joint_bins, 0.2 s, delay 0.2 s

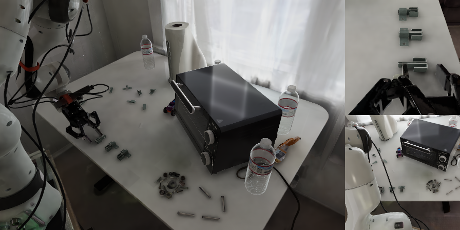R joints 28 43 37 -129 -56 97 5, 226 234 16, 25 -78 -58, -95 -31 0, 47. Camera 190 -541 647, 35 70 -62, 86 -51 -9

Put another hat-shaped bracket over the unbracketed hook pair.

128 125 131 129 131 125 126 134
